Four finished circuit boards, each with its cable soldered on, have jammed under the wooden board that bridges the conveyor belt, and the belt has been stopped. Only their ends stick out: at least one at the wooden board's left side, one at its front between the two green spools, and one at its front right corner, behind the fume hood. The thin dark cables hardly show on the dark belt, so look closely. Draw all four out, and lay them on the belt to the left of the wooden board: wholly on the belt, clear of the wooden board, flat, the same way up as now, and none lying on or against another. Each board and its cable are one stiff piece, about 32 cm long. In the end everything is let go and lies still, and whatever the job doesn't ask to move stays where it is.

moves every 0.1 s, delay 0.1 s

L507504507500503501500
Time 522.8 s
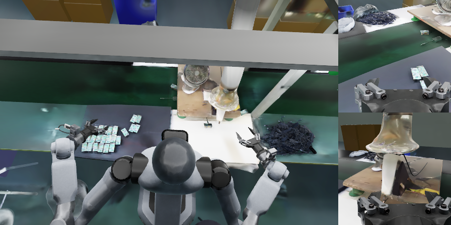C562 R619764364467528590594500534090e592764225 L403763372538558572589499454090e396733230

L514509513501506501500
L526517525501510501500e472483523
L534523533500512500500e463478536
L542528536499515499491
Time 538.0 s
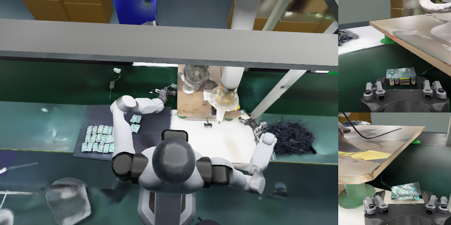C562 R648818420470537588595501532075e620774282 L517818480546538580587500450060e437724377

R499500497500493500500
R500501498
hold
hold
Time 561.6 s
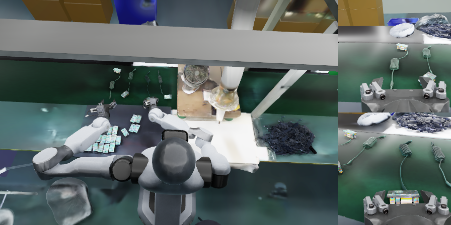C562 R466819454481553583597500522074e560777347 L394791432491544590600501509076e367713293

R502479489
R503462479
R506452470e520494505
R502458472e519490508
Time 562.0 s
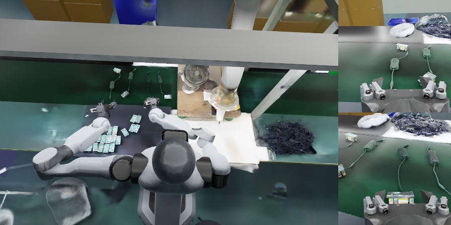C562 R468812450482554582598499522074e563777347 L394791432491544590600501509076e367713293

R500467478
R500485488
R499495496e504496503
Re503496503
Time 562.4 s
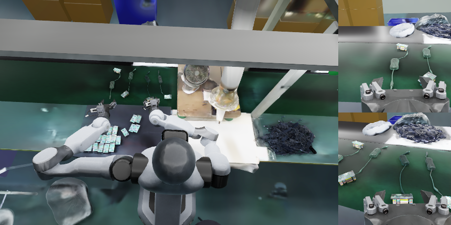C562 R469799441481553582597500523074e568775349 L394791432491544590600501509076e367713293

hold
hold
hold
hold
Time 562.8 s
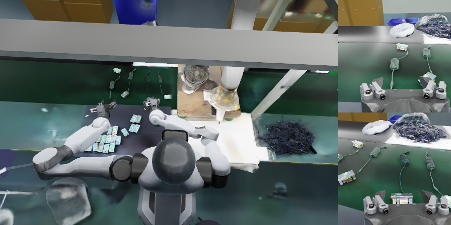C562 R469799441481553582597500523074e569774349 L394791432491544590600501509076e367713293

hold
hold
hold
hold
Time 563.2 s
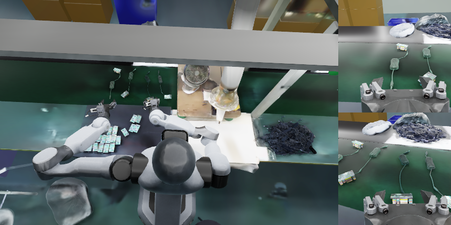C562 R469799441481553582597500522074e569774349 L394791432491544590600501509076e367713293

hold
hold
hold
hold
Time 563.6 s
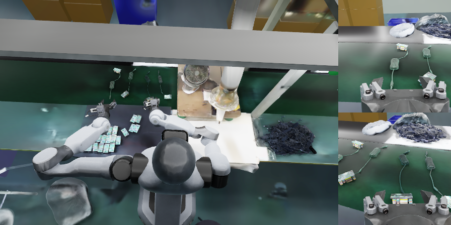C562 R469799441481553582597500522074e569774349 L394791432491544590600501509076e367713293

hold
hold
hold
hold
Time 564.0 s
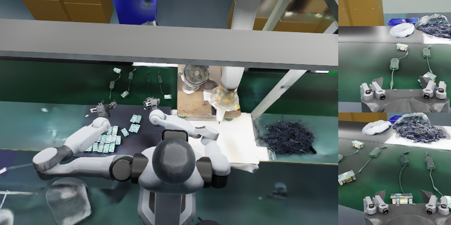C562 R469799441481553582597500522074e569774349 L394791432491544590600501509076e367713293

done
